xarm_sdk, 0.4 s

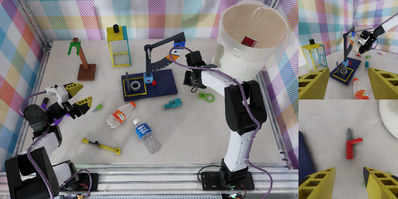R 445 -216 60, 47 -10 -88, -22 -98 -1, 45. L 277 237 240, 61 -79 7, -79 -61 1, 63. Camera -166 -6 948, 50 1 -87, -1 -100 -1
right.set_servo_cartesian([444.7, -215.5, 60.1, -179.2, -28.9, -13.1])
right.set_gripper_position(413)
left.set_servo_cartesian([276.6, 237.0, 239.5, 9.2, -86.1, 118.2])
left.set_gripper_position(572)

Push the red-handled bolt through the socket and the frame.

right.set_servo_cartesian([459.3, -220.0, 32.4, -180.2, -26.7, -12.1])
right.set_gripper_position(406)
left.set_servo_cartesian([276.5, 236.9, 239.7, 7.6, -86.2, 119.7])
left.set_gripper_position(579)
